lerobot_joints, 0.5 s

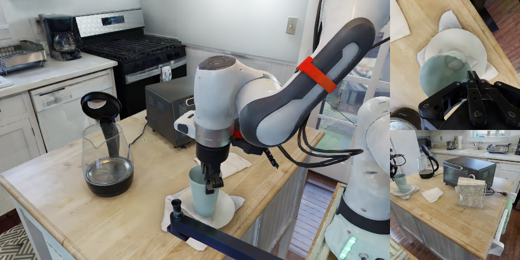R joints 23 -17 10 -157 -5 142 -12, 339 191 123, 9 -8 -99, -74 66 -12, 3. Camera 35 673 611, 51 -71 -48, -81 -59 0
{"j1.pos": 22.5, "j2.pos": -17.3, "j3.pos": 10.1, "j4.pos": -157.5, "j5.pos": -5.5, "j6.pos": 141.7, "j7.pos": -11.5, "grip.pos": 4}

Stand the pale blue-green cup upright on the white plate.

{"j1.pos": 22.6, "j2.pos": -17.5, "j3.pos": 10.0, "j4.pos": -157.7, "j5.pos": -5.5, "j6.pos": 141.9, "j7.pos": -12.0, "grip.pos": 39}
